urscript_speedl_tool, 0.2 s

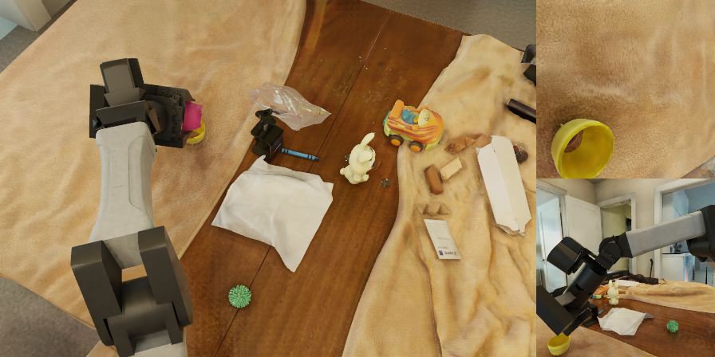R -155 645 484, 6 74 67, 13 -67 73, 56. Camera 752, 0 88 47, 100 0 0

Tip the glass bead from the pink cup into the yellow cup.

speedl(in_tool([0.008, -0.029, -0.017, -0.10, 0.34, 0.62]), a=5)
rq_move(80)
